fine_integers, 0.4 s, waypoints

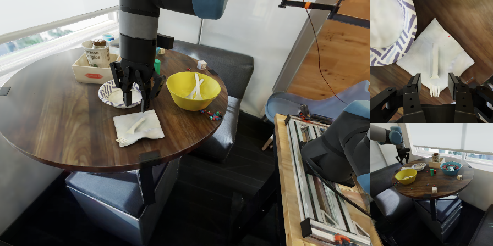R 586 190 83, 2 16 -99, -100 7 -1, 39. Camera 379 510 357, 17 -73 -67, -94 -32 11
58626,19021,8290,-20486,22069,1617,3906

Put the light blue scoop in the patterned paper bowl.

67723,7649,10083,-17996,24810,1058,3922
